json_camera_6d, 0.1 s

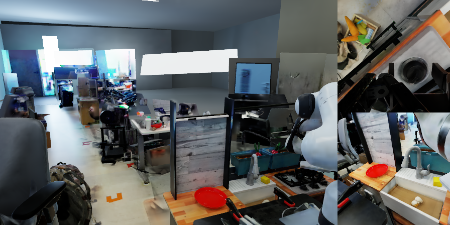R 810 430 1241, 0 97 23, -92 -9 38, 58. Camera 747, 0 -97 -23
{"arm": {"position": [0.810, 0.430, 1.241], "rotation": [-0.393, 0.208, -0.896, -0.920, -0.090, 0.382], "gripper": 0.058}}

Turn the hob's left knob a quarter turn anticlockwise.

{"arm": {"position": [0.807, 0.444, 1.257], "rotation": [-0.380, 0.206, -0.902, -0.925, -0.087, 0.369], "gripper": 0.057}}
